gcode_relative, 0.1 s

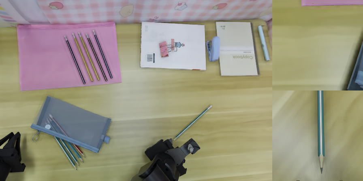R 327 -189 52, 35 -48 -81, -81 -58 0, 29. L 385 268 69, 76 -1 -65, -2 -100 0, 14. Camera 403 -47 624, 17 -7 -98, -6 -100 6

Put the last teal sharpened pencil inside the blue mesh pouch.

T1 G91 G1 X3.8 Y-5.1 Z-4.6 A0.3 B0.0 C0.1 S29.6
